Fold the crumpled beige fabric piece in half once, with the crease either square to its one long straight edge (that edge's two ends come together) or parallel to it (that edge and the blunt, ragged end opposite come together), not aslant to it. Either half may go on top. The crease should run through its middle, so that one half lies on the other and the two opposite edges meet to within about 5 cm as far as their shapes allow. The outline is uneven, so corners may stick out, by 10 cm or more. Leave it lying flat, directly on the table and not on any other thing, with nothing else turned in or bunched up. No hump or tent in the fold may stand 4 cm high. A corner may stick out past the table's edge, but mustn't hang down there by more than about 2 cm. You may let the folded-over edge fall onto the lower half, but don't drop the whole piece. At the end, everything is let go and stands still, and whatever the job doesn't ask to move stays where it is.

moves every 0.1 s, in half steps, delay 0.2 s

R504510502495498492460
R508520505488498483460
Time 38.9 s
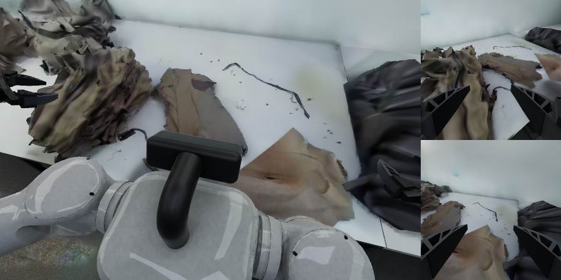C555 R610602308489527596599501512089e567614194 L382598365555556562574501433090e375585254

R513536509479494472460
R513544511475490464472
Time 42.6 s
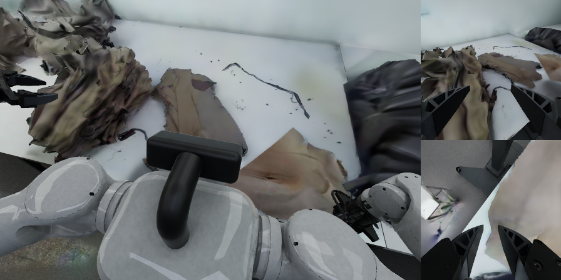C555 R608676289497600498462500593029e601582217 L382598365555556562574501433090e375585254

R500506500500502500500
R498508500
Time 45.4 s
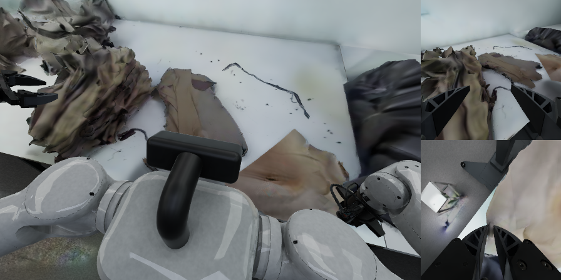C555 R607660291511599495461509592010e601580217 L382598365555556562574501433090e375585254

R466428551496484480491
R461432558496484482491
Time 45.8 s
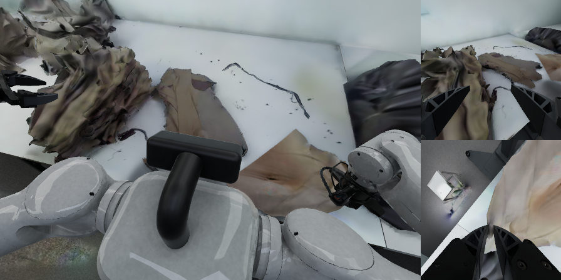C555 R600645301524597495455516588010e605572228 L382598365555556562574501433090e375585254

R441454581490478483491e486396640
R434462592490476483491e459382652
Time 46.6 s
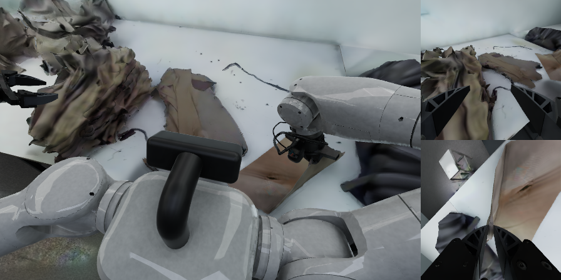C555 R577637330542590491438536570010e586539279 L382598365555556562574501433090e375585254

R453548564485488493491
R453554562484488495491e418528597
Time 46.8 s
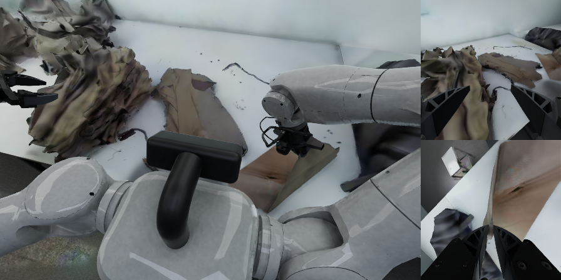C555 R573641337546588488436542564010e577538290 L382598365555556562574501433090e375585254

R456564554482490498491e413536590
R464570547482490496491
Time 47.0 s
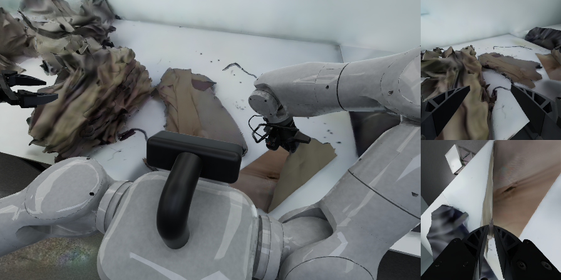C555 R568646343547587485434546559010e569541300 L382598365555556562574501433090e375585254

R475566536484494497491
R478558526486496499491
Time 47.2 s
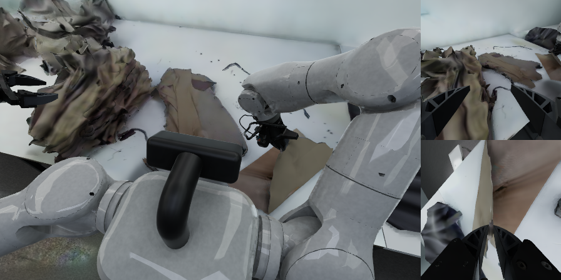C555 R564653348549585481432551553010e562546309 L382598365555556562574501433090e375585254

R485544517490496501491e453530534
R489532513494498501491e454518522
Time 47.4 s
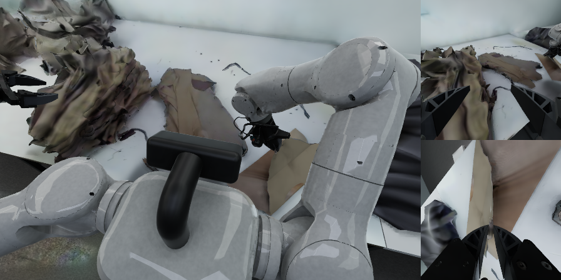C555 R562659351550584477432554549010e557551314 L382598365555556562574501433090e375585254

R501512508
R502504504
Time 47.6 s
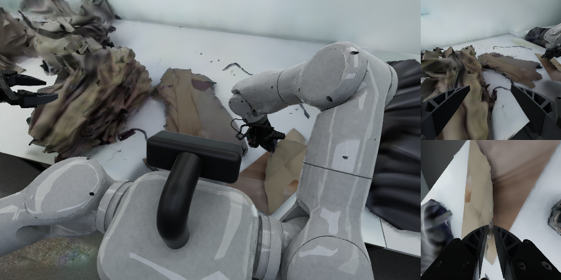C555 R561663352549583475431555547010e554553317 L382598365555556562574501433090e375585254

hold
hold
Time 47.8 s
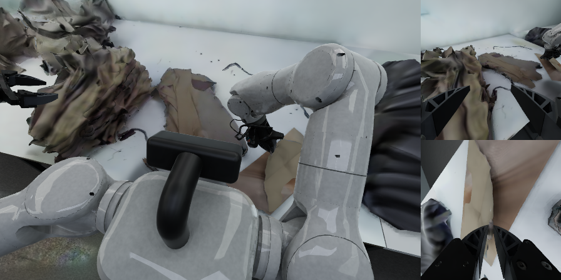C555 R561663352550583475431555547010e553554317 L382598365555556562574501433090e375585254

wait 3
R500500500500500500536
R500500500500500500536
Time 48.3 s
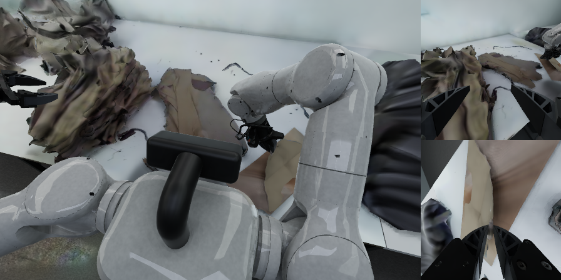C555 R561663352550583475431555547010e553554317 L382598365555556562574501433090e375585254

R500500500500500500527
R500500500500500500508
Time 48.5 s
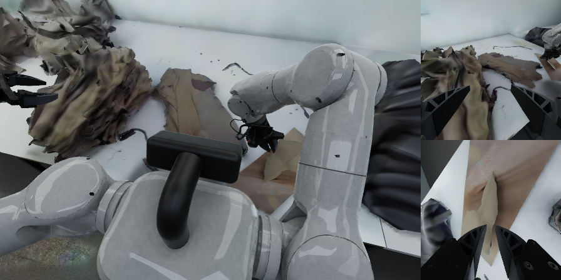C555 R561663352550583475431555547037e553554317 L382598365555556562574501433090e375585254

hold
hold
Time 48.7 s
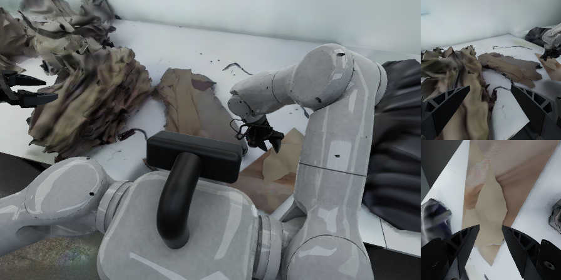C555 R561663353550583475431555547045e553554317 L382598365555556562574501433090e375585254

hold
R492490503
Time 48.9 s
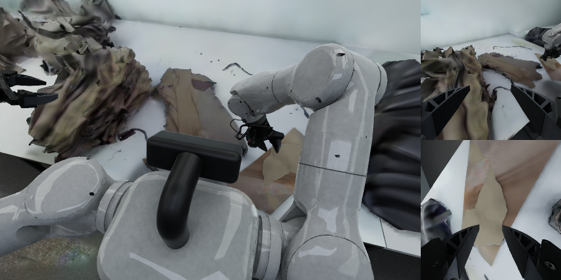C555 R561663353550583475431555547045e553554317 L382598365555556562574501433090e375585254

R485478507
R475456514506500503500
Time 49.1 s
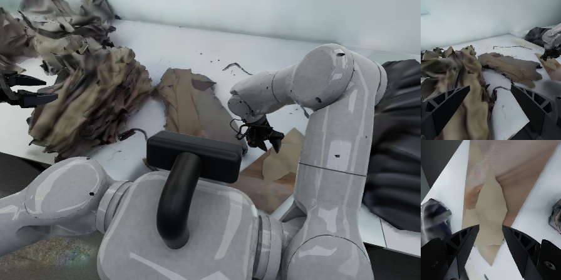C555 R561663352550583475431555547045e552553317 L382598365555556562574501433090e375585254

R473442516511500509500e481450468
R483422515519500516500e501426442
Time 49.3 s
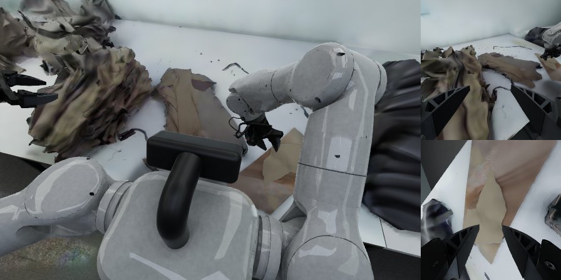C555 R558659354549584476431554548045e551551316 L382598365555556562574501433090e375585254

R497408514528500518500
R503416508526500518500
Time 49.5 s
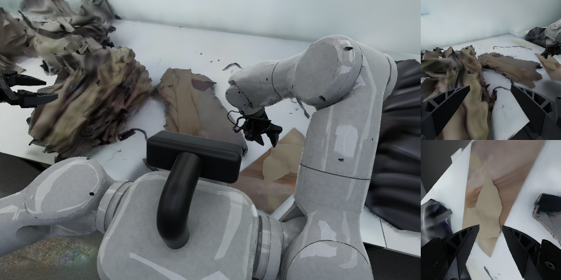C555 R556652356544588482428547551045e552544310 L382598365555556562574501433090e375585254

R504430504519500516500
R506450499513500513500
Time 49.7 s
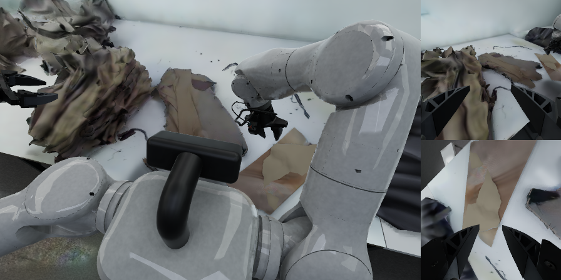C555 R556643357538592490425537555045e555538303 L382598365555556562574501433090e375585254

R506464501511500509500
R502482500
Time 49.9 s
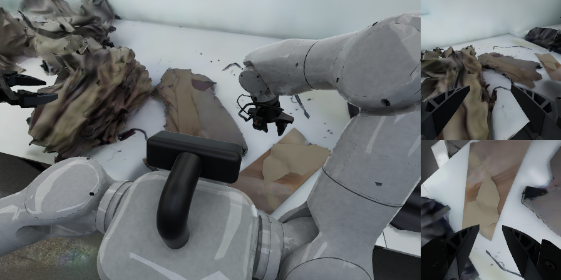C555 R557637357534594495424530557045e559534298 L382598365555556562574501433090e375585254

R500494500e495494494
hold
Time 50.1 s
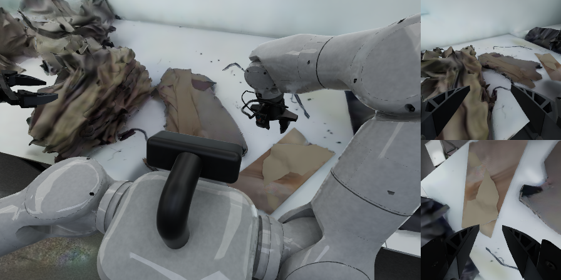C555 R557635357532595497423528558045e560533295 L382598365555556562574501433090e375585254

hold
hold
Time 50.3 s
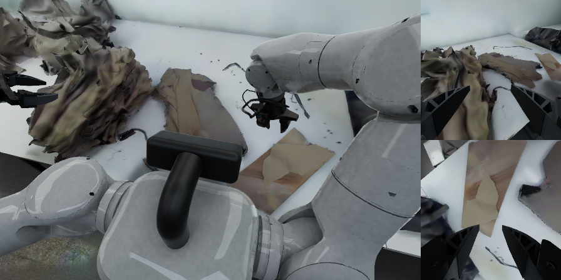C555 R557635357532595497423527558045e560533295 L382598365555556562574501433090e375585254

hold
hold
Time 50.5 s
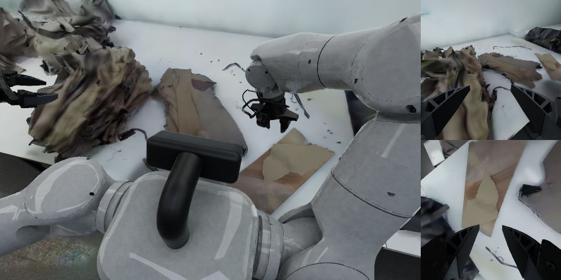C555 R557635357532595497423528558045e560532295 L382598365555556562574501433090e375585254

hold
hold
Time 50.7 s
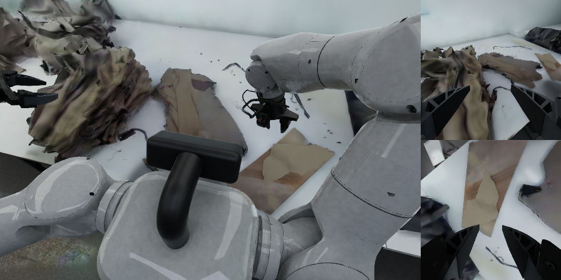C555 R557635357532595497423528558045e560532295 L382598365555556562574501433090e375585254

hold
hold
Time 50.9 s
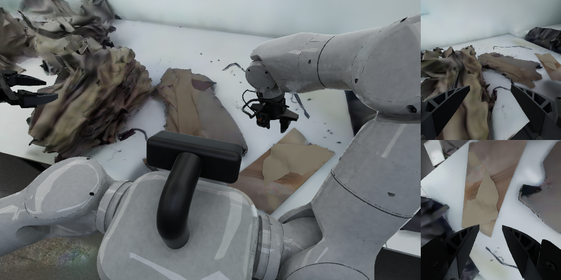C555 R557635357532595497423527558045e559532295 L382598365555556562574501433090e375585254

hold
hold
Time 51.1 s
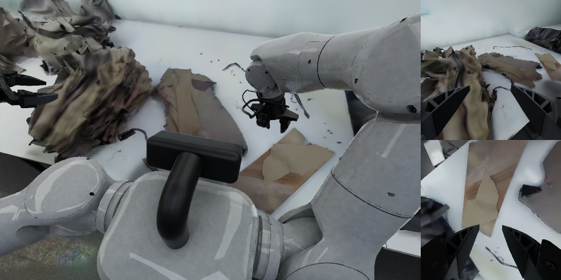C555 R557635357532595497423527558045e559532295 L382598365555556562574501433090e375585254

hold
hold
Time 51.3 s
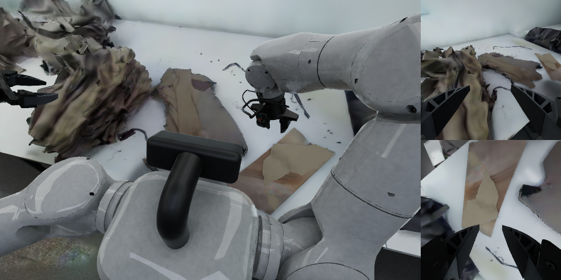C555 R557635357532595497423527558045e559532295 L382598365555556562574501433090e375585254

hold
hold
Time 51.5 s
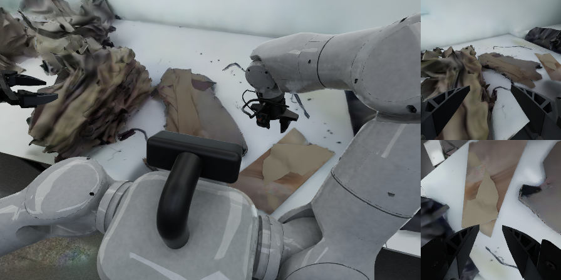C555 R557635357532595497423527558045e559532295 L382598365555556562574501433090e375585254

done
